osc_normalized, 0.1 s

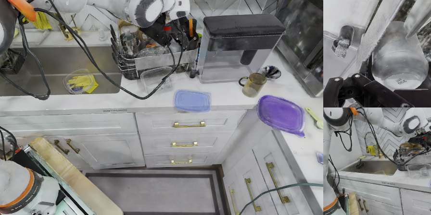R 766 -99 129, 39 -11 -91, 27 96 0, 87. Camera 163 -448 569, 49 36 -79, 59 -81 0

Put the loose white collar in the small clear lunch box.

[-0.016, 0.003, 0.048, 0.000, 0.000, 0.000, -1.00]
